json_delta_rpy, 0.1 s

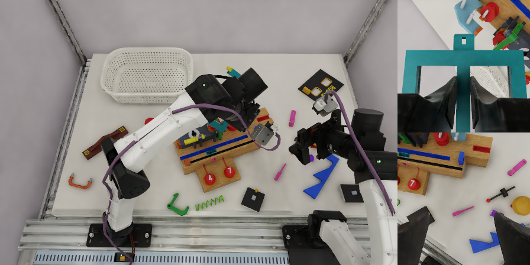R 216 -239 236, 67 47 -57, 54 -84 -5, 91. L 292 -34 295, 46 -32 -82, -61 55 -56, 18. Camera -182 46 958, 50 1 -86, 1 -100 -1

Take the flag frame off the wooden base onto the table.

{"right": {"position": {"x": -0.1, "y": 0.4, "z": -0.2}, "rotation": {"roll": 0.0, "pitch": 0.0, "yaw": 0.1}}, "left": {"position": {"x": 15.9, "y": -6.0, "z": 7.6}, "rotation": {"roll": -6.2, "pitch": 1.3, "yaw": 3.2}, "grip": 0.05}}
